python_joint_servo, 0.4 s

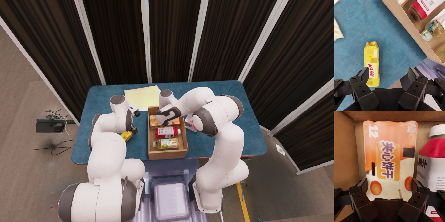R joints 15 20 16 -132 -12 151 79, 453 23 60, 0 -1 -100, -100 -9 0, 77. L joints 9 -43 -10 -170 -9 127 -1, 291 253 206, 0 -1 -100, -60 -80 0, 76. Camera -196 33 1198, 54 -1 -84, 1 -100 2
right.servo_j([0.256, 0.356, 0.274, -2.295, -0.204, 2.629, 1.382])
right.gripper.move(0.077)
left.servo_j([0.163, -0.747, -0.176, -2.966, -0.154, 2.223, -0.016])
left.gripper.move(0.076)

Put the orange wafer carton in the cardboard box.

right.servo_j([0.252, 0.354, 0.278, -2.291, -0.197, 2.617, 1.375])
right.gripper.move(0.085)
